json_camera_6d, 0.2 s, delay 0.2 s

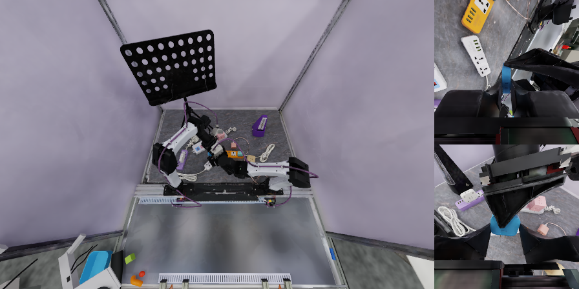R -22 64 825, -57 -50 65, 77 -61 21, 68. L -30 51 826, 59 62 52, 46 27 -85, 16. Camera 941, -1 -48 -88
{"right": {"position": [-0.022, 0.064, 0.825], "rotation": [-0.288, -0.618, -0.732, 0.766, -0.607, 0.210], "gripper": 0.068}, "left": {"position": [-0.030, 0.051, 0.826], "rotation": [0.663, -0.738, 0.128, 0.462, 0.268, -0.846], "gripper": 0.016}}

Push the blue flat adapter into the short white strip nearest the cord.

{"right": {"position": [-0.016, 0.066, 0.827], "rotation": [-0.297, -0.631, -0.717, 0.781, -0.593, 0.198], "gripper": 0.085}, "left": {"position": [-0.034, 0.051, 0.827], "rotation": [0.670, -0.730, 0.138, 0.473, 0.277, -0.836], "gripper": 0.001}}
